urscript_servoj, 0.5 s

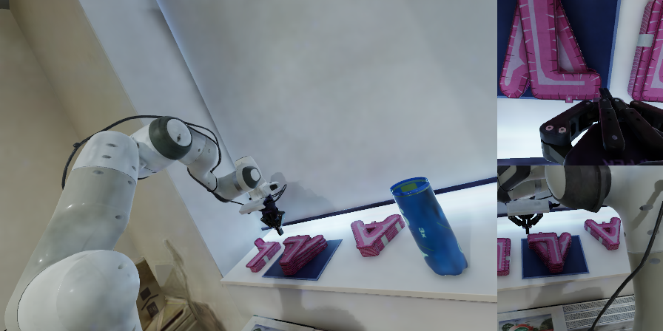R joints 21 40 4 -92 -4 132 19, 635 288 91, 0 -1 -100, -12 99 -1, 1. Camera 39 -464 421, 63 78 -2, 69 -57 -45
servoj([0.3638, 0.6974, 0.0751, -1.5970, -0.0746, 2.2988, 0.3237])
rq_move(253)

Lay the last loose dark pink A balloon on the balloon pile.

servoj([0.3209, 0.6585, 0.0741, -1.6629, -0.0742, 2.3297, 0.2868])
rq_move(136)
